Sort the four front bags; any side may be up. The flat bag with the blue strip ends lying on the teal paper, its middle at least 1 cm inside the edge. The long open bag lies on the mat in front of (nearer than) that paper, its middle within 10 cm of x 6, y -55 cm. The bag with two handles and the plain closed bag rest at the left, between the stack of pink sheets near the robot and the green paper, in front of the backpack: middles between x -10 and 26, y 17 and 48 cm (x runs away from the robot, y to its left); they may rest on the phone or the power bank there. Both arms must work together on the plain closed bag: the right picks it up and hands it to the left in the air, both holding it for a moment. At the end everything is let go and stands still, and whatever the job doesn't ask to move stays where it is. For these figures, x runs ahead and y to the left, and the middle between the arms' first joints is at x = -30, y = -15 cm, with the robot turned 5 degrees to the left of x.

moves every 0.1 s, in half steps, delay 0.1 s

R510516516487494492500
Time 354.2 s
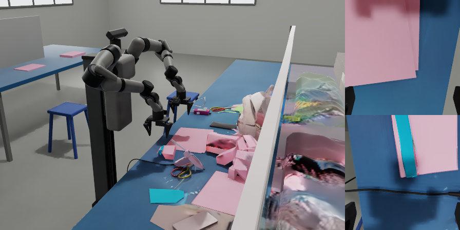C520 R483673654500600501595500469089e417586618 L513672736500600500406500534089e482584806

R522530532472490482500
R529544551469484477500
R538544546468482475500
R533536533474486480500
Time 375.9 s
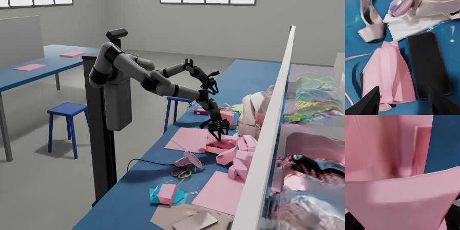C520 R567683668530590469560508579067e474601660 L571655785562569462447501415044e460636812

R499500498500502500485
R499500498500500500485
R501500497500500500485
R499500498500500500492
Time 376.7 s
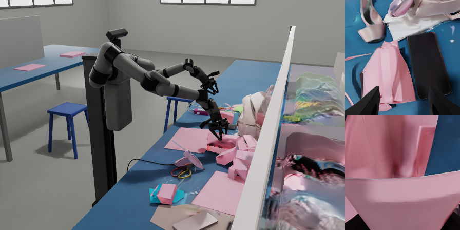C520 R568682669533589468559507580054e473601658 L571655785562569462447501415044e460636812

R504482494492492484490
R502468495493492487490
R501454497495494491490
R497426499498498494490
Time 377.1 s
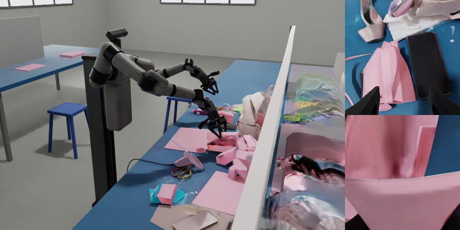C520 R568678669542584466555506583054e471598653 L571655785562569462447501415044e460636812

R487410500
R480410497
R476420494
R478442493
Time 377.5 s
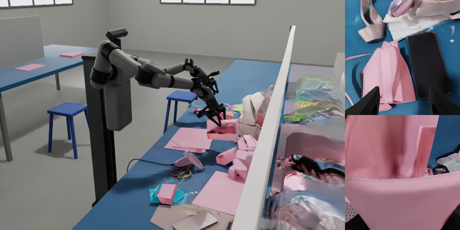C520 R566661671544583467555504584054e467589648 L571655785562569462447501415044e460636812

R483456493
R489478493
R495494493
R496502495
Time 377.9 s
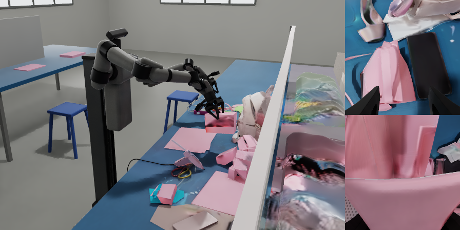C520 R564653671545583466555505584054e465584646 L571655785562569462447501415044e460636812

R496502495
R496502495
R496504495
R497504497
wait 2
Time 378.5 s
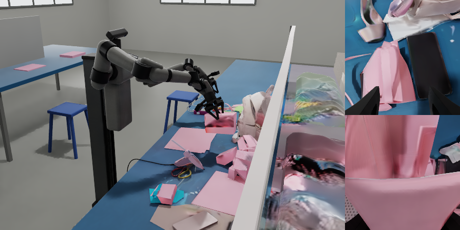C520 R563654670544583466555505583054e464584645 L571655785562569462447501415044e460636812

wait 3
R479482484502508499490
R458464466502518499490
R437442437500530500490
R425430421502536499490
R413440412503540501490
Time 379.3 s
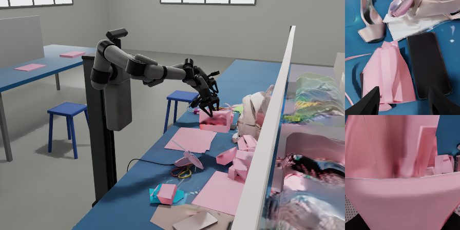C520 R553647663538584462567504574054e457578639 L571655785562569462447501415044e460636812

R409452405503544501490
R403472405503548503490
R399480408503548501490
R399488408504548501490
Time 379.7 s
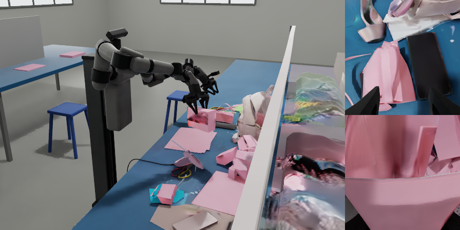C520 R534639646523586454587503550053e442570631 L571655785562569462447501415044e460636812

R399492408504548501490
R401494408503550501490
R400494410503550503490e431468497
R401494412505548502490e430468501
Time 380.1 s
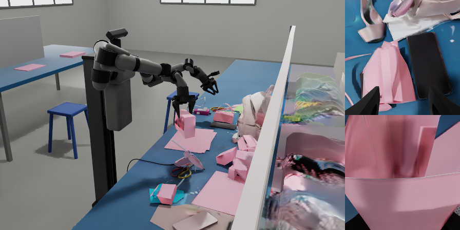C520 R513639628505588452598504517053e428565627 L571655785562569462447501415044e460636812

R406488410504548499490
R406490410503548497490
R404494415504548499490
R400518417505546502490
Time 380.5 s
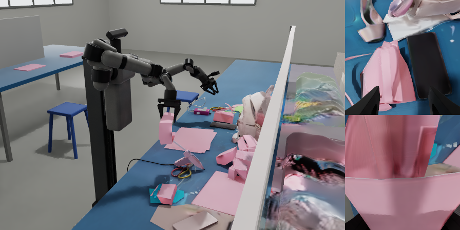C520 R493638611488589457598505483053e415561627 L571655785562569462447501415044e460636812

R404532415503544503490
R419568427503534501490
R434596441502522499490
R454616461502510499490
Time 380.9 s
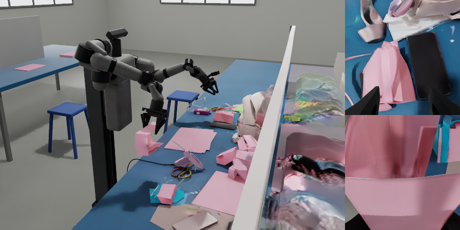C520 R475647596476590464590507458053e407563626 L571655785562569462447501415044e460636812

R468620471
R479606478
R485594486
R495570493
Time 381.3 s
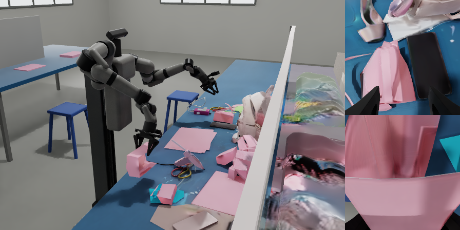C520 R468669591474590466589508454053e410570622 L571655785562569462447501415044e460636812

R502556495
R508548497
R508544497
R510524499
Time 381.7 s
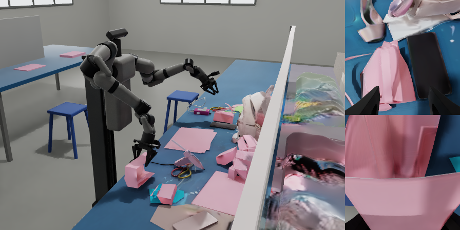C520 R466680590473590466589509454053e414576620 L571655785562569462447501415044e460636812

R510508499
R511498496
R511498496
R511498496
R511498496
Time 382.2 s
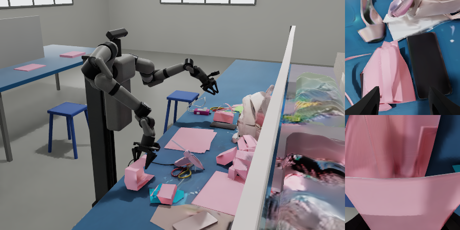C520 R466682591473590466589509455053e415577620 L571655785562569462447501415044e460636812

R509498497
R506498498
hold
hold
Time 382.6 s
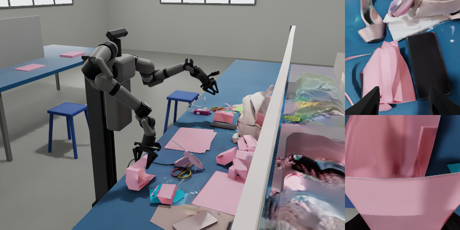C520 R467682590474590466589508455053e415577620 L571655785562569462447501415044e460636812

R502500499500500500538
R500502500500500500538
R500502500500500500528
R500502500500500500508
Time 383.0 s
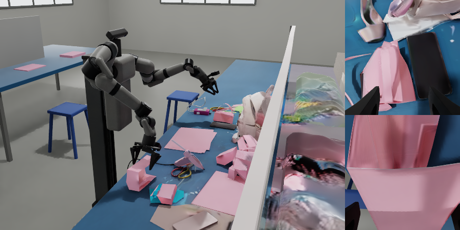C520 R467682590475590466589508455086e415577620 L571655785562569462447501415044e460636812

R505476509
R513450519
R525420529
R527408529
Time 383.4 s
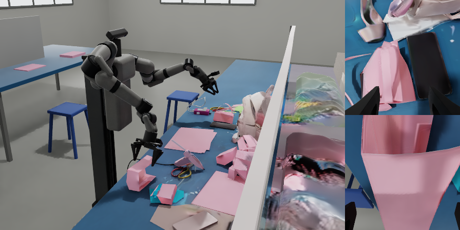C520 R470676593475591466589507455089e414574621 L571655785562569462447501415044e460636812

R542400536498494501500
R556398544496486499500
R578428559492464494500
R595460570490446491500
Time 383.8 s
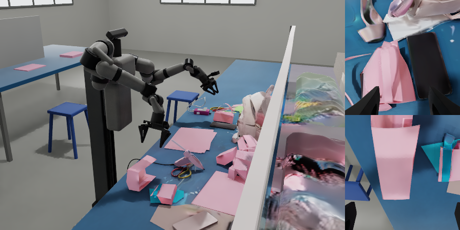C520 R480657600479590462592504461089e414567624 L571655785562569462447501415044e460636812

R593492577489436493500
R594502573488434491500
R594502573488434491500
R594500573488436491500
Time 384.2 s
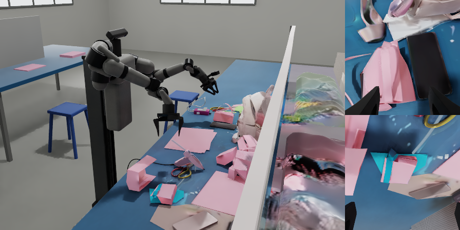C520 R499654613504587451600496502089e420567625 L571655785562569462447501415044e460636812

R592502573488436491500
R594504573488436491500
R592508567488436491500
R594510568488436491500
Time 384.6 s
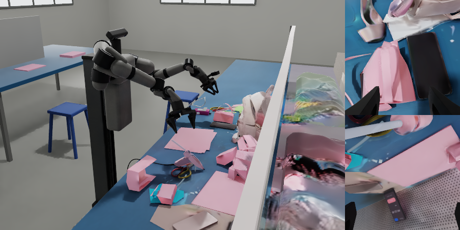C520 R519653627533581452588491546089e428568626 L571655785562569462447501415044e460636812

R598528567488440491500
R604544567488442491500
R599568556490452495500
R591586546493462498500
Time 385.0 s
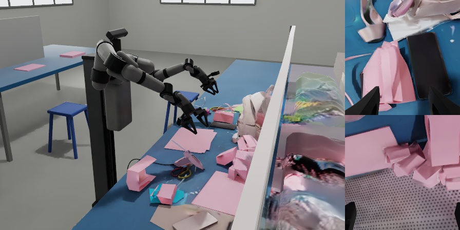C520 R540659639556574463562491578089e440575629 L571655785562569462447501415044e460636812

R572590534496472501500
R559584530498480501500
R542564523498486501500
R530550519498488501500
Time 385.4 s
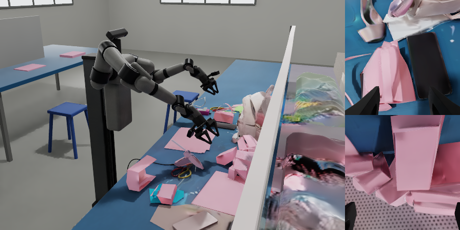C520 R555674643563572471548493587089e453587634 L571655785562569462447501415044e460636812

R513528512499492503500
R504510505
R497504503
hold
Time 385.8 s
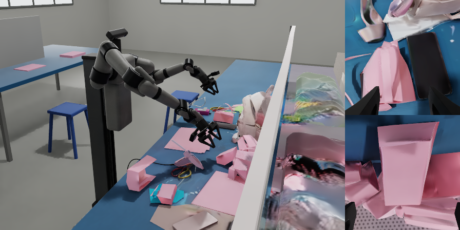C520 R558678645564572473545493589089e456591636 L571655785562569462447501415044e460636812

R498504501
R498504501
hold
hold
hold
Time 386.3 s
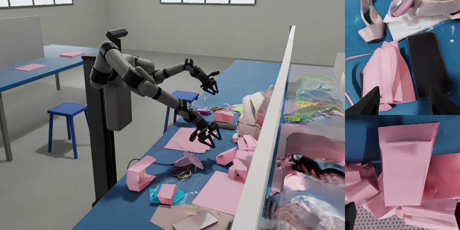C520 R558678645564572473544494589089e456592636 L571655785562569462447501415044e460636812

R515514495
R530526489502500499500
R535540490
R532548495
R531548497
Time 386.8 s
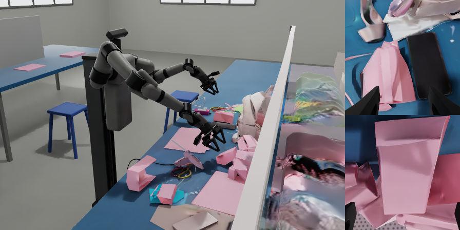C520 R564683642565571473545493589089e460597640 L571655785562569462447501415044e460636812

R534546499
R530540500
R522536503
R511522507
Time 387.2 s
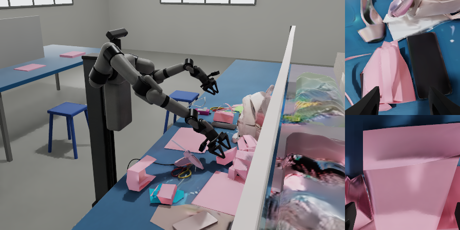C520 R570690639565571473545493589089e466604647 L571655785562569462447501415044e460636812

R503510508
R499502504
hold
hold
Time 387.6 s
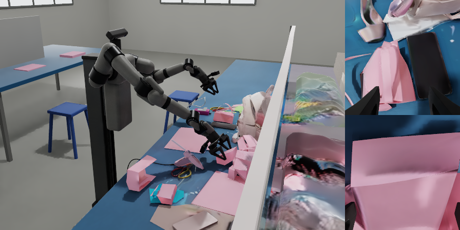C520 R571692640564572474544493589089e467606650 L571655785562569462447501415044e460636812

hold
R500500500500500500492
R500500500500500500492
R500500500500500500485
R499500498500500500485
R500500500500500500485
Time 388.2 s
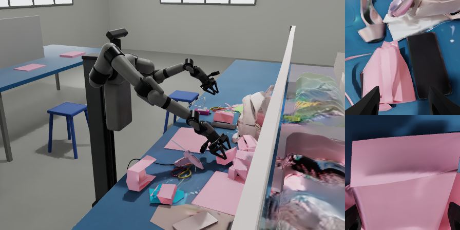C520 R571692640564572474544493589072e467606650 L571655785562569462447501415044e460636812

R500500500500500500485
R500500500500500500485
R500500500500500500492
R500500500500500500492
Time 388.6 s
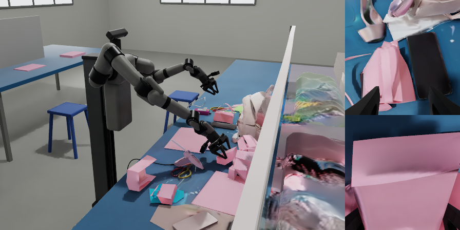C520 R571692640564572474544493589065e467605649 L571655785562569462447501415044e460636812

R484472508500500500492
R467442514
R459414504
R458406489497506497490
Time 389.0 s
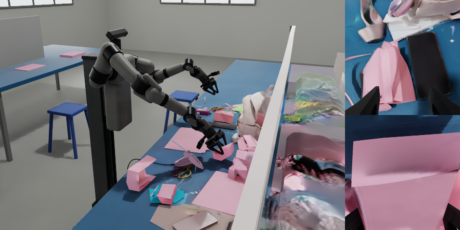C520 R567687646564573477542492590065e463600644 L571655785562569462447501415044e460636812

R466420489497506497490
R472444493
R484472491
R492492490
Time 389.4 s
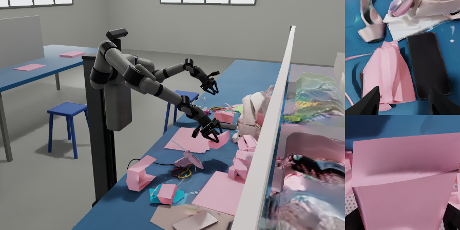C520 R561673646565572476542491590065e457589637 L571655785562569462447501415044e460636812

R499498490
R497500491
R497500492
R497500491
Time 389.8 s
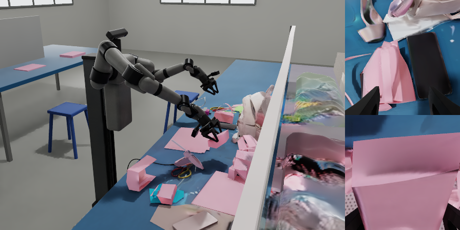C520 R560672646565572475543492590065e456588636 L571655785562569462447501415044e460636812

R498500494
R499500498
hold
hold
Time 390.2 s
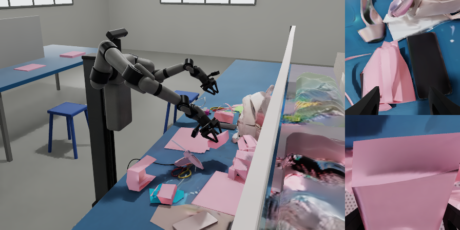C520 R560672645565572474544492589065e456588636 L571655785562569462447501415044e459636812

hold
R487484517520502503490 L485496465495516487540
R473468533543504506490 L473494431488534472540
R467454539555506506490 L459502408484546467531
R467448537557508505490 L453510410484546467512
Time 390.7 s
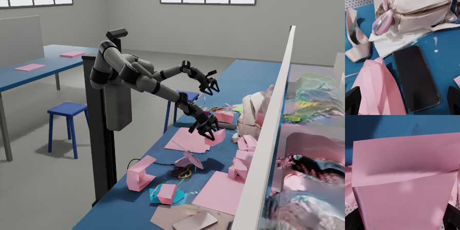C520 R556669650561578487548477585065e452586633 L568652776563558449435504424082e454639811

R460458544560506506490 L454502406483548466500
R461462546560504506490 L456498407483548466500
R464468542560506508490 L456498405483548466500
R463476545562506508490 L456496407485546463500
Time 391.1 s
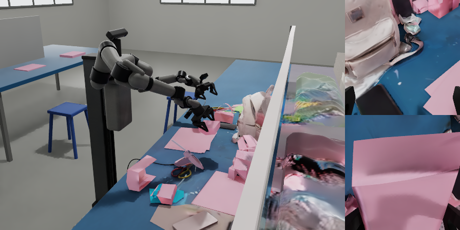C520 R549660659557580517554448566065e444583627 L559651756553535422415517450089e445645809

R466480548562506508490 L460498410485546463500
R467484550562506508490 L460496412485546465500
R471488549561508506490 L463488413485546463500
R471490549561506506490 L464484411484546461500
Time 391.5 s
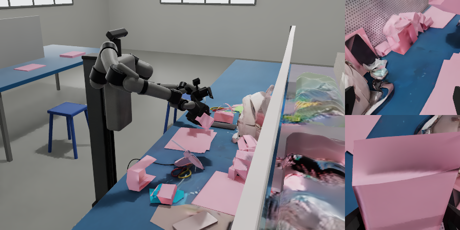C520 R542656669555570547561429535065e439586624 L549651736529513405409535477089e448648806

R471492549562506508490 L464488411484546461500
R473490550562508508490 L466486410484546461500
R476490545555506506490 L468482411484546461500
R479492537546506503490 L469482413484546461500
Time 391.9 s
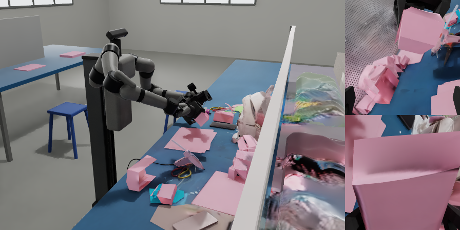C520 R537654679554548569566425500065e437593622 L540650718497498400418557501089e459651798

R491492516525504499490 L476484426486538467500
R498494505510500499490 L480484437488530472500
R504492499 L490488467495514485500
R504492499 L500492489498504494500
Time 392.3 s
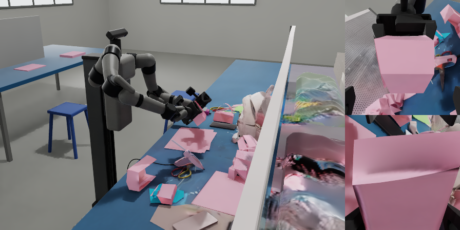C520 R534653683554538575568427488065e436597621 L534648704472493404433573514089e471652785

R502494499
R502494499
R504496499
R503498497
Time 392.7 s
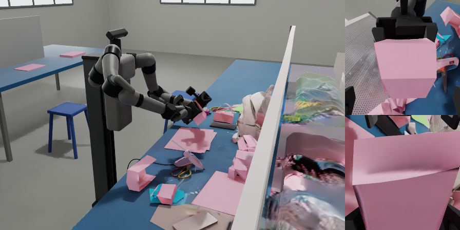C520 R535653683554538575567427488065e436597621 L534648703471492405434574514089e472652784

hold
hold
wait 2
L489496474499500498500
L477492449499500496500
